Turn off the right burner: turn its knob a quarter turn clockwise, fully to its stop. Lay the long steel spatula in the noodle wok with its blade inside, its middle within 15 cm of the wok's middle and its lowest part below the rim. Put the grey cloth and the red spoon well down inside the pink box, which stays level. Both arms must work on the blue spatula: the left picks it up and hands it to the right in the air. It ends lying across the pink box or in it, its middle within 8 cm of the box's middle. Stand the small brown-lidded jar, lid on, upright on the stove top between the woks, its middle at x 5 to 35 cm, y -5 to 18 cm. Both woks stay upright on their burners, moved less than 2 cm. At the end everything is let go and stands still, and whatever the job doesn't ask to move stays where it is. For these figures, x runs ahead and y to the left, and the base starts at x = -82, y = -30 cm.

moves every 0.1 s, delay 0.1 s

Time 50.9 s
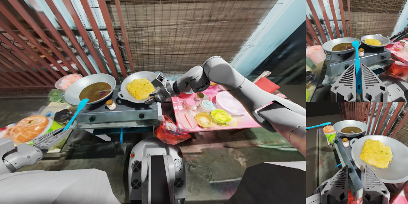C553 R495616342441574532545498589061e606574280 L386612287522549584597500475020e415525161 E500554

R567502525502495487495
R564504528502495486491
R563503532503495485493
R560504535503494483490
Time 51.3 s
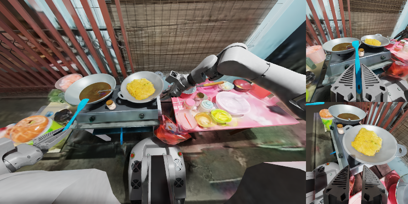C553 R517619350451582529537490592051e619560280 L386612287522549584597500475020e415525161 E500554

R558503538503494481492
R554503539504493481490
R550504539504492482492
R545511535502490483490
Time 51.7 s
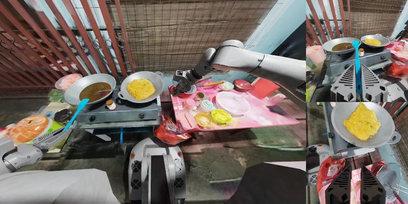C553 R544627364474593527521479595035e621550285 L386612287522549584597500475020e415525161 E500554

R540517533501489484494
R531528528499486485500
R524538524497483486500
R515539518497484489500
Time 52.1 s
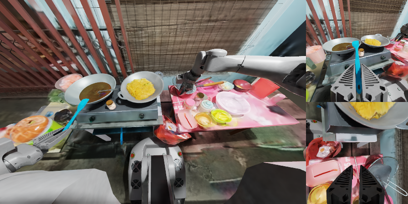C553 R560640375492597523498477597027e617547291 L386612287522549584597500475020e415525161 E500554

R509536514497486491500
R504526508497490493500
R502517505498493496500
R501507503499497498500
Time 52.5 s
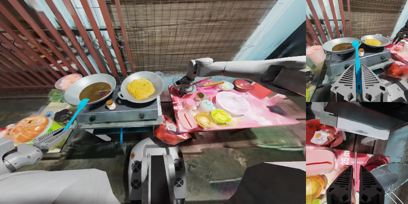C553 R564653379500598518479482596027e610550296 L386612287522549584597500475020e415525161 E500554

hold
hold
R501499501
R501499501
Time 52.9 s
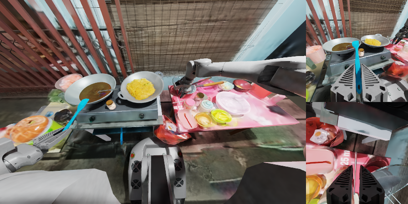C553 R564654380501598518477483596027e609550297 L386612287522549584597500475020e415525161 E500554

hold
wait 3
R501506501
R502513502501501500500
R502527502501502500500
